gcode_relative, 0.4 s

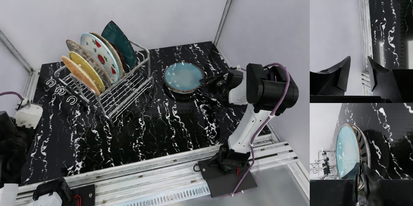R 412 -362 55, 92 8 -38, -30 -48 -82, 5. L 186 412 200, 72 43 -54, -7 -74 -67, 36. Camera -120 2 716, 56 -11 -82, -20 -98 0

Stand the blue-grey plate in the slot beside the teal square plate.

T1 G91 G1 X-1.3 Y-0.4 Z29.9 A-7.6 B4.9 C-0.6 S0.0
T2 G91 G1 X0.0 Y0.0 Z0.0 A0.0 B0.0 C0.0 S35.6
